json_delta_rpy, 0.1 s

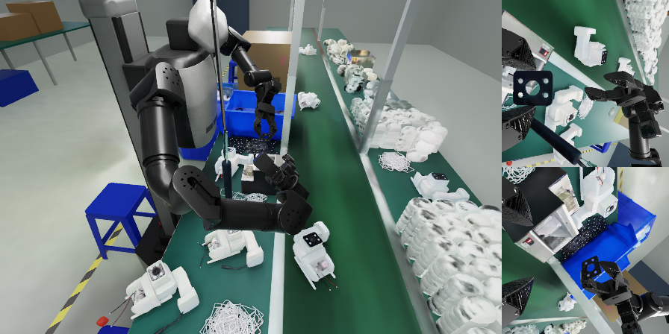R 350 -97 245, -19 92 -35, 63 39 67, 64. L 291 87 257, 12 -91 -40, -89 -27 36, 44. Camera 347 -840 819, -10 78 -62, 99 13 0

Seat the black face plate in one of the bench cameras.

{"right": {"position": {"x": -1.6, "y": 1.7, "z": -0.1}, "rotation": {"roll": 0.2, "pitch": 0.1, "yaw": 0.2}, "grip": 0.70}, "left": {"position": {"x": -1.1, "y": -0.6, "z": -0.3}, "rotation": {"roll": -0.3, "pitch": 0.3, "yaw": 0.1}, "grip": 0.41}}
